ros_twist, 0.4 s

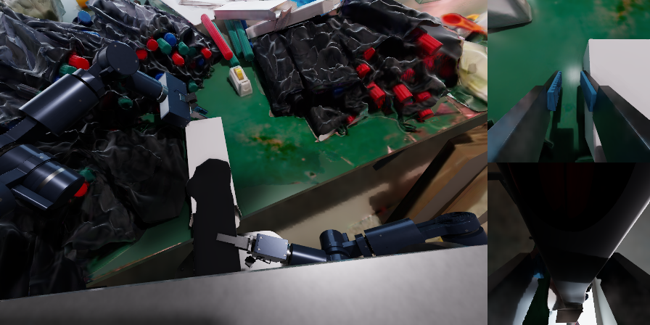R 234 39 23, 31 95 -1, 1 0 100, 38. L 649 78 35, 9 -64 -76, -99 -12 -1, 24. Base. Head -6 63. Camera 154 -7 619, 45 -5 -89, -10 -99 0

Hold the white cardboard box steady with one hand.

right_twist: {linear: {x: 0.007, y: -0.001, z: 0.003}, angular: {x: 0.00, y: -0.03, z: -0.02}}
right_gripper: {position: 0.061}
left_twist: {linear: {x: 0.003, y: 0.006, z: -0.002}, angular: {x: 0.00, y: -0.02, z: -0.01}}
left_gripper: {position: 0.025}
cmd_vel: {linear: {x: 0.000, y: 0.000}, angular: {z: 0.000}}
head: {pan: 0.00, tilt: 0.00}
